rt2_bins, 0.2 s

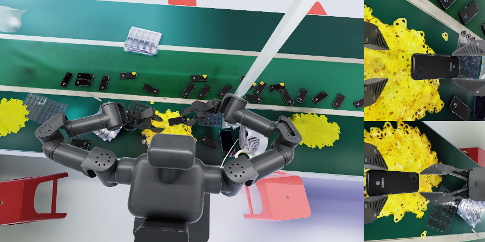R 333 -42 99, -17 65 -74, 97 25 0, 46. L 300 96 50, 14 -57 -81, -97 -26 1, 50. Camera -15 -39 1178, 30 1 -96, 8 -100 1

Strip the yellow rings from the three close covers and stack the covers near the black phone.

0 128 128 128 128 128 128 255 128 128 134 128 127 128 119
